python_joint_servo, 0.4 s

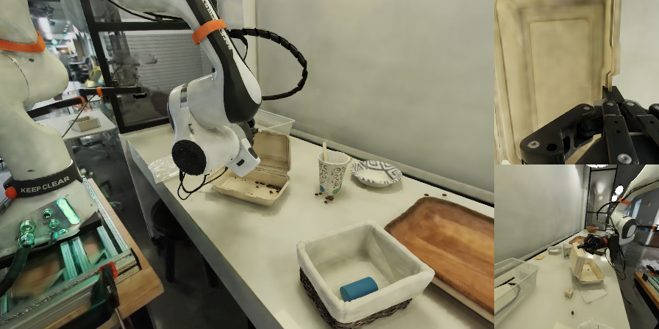R joints -50 18 6 -144 104 108 -72, 503 -161 188, 87 46 -19, 18 5 98, 3. Camera 34 -681 430, 57 68 -45, 75 -66 -5
arm.servo_j([-0.868, 0.310, 0.113, -2.516, 1.823, 1.883, -1.254])
arm.gripper.move(0.003)

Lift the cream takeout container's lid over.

arm.servo_j([-0.870, 0.330, 0.106, -2.496, 1.804, 1.862, -1.266])
arm.gripper.move(0.000)
